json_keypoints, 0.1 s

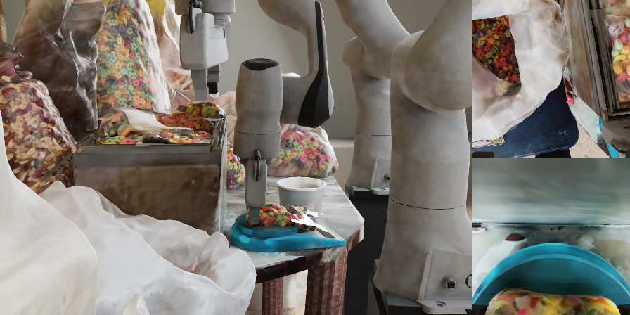R 279 109 61, 4 0 -100, 11 -99 0, 78. L 332 310 312, -2 -1 -100, -1 -100 1, 78. Camera 184 1150 386, 12 -97 -21, -99 -12 0
{"right": {"points": [274.2, 108.3, 180.7, 273.5, 157.3, 60.7, 284.2, 60.0, 60.8]}, "left": {"points": [333.9, 311.0, 431.6, 331.1, 260.8, 312.2, 332.2, 358.7, 311.1]}}

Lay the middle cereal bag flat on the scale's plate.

{"right": {"points": [276.4, 109.5, 182.6, 275.6, 158.3, 62.5, 286.1, 60.9, 62.9]}}
